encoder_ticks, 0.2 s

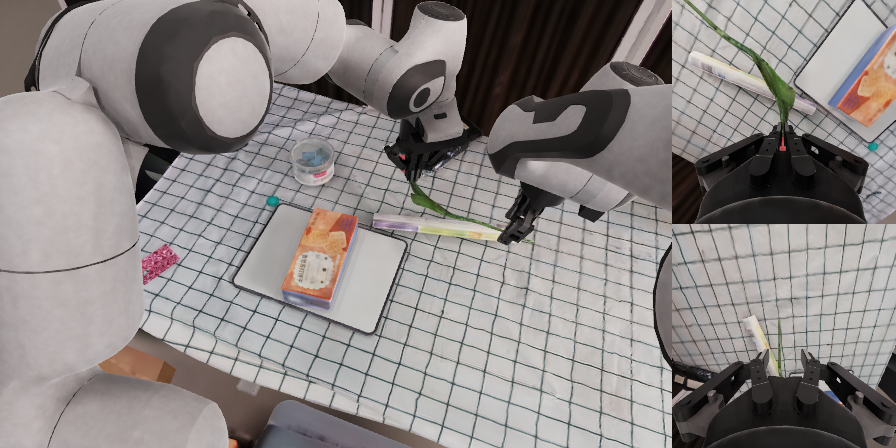R joints 16 18 -3 -120 16 139 50, 569 -85 142, 0 17 -99, -100 5 1, 50. L joints 13 32 -28 -103 19 130 73, 637 114 129, 0 -1 -100, -62 79 0, 3. Camera -3 0 795, 55 24 -80, 40 -92 -1
2232,2251,2016,685,2230,3628,2613,50,2198,2413,1726,875,2263,3530,2880,3

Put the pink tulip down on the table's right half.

2230,2283,2019,701,2234,3650,2604,50,2198,2413,1726,875,2263,3530,2880,0
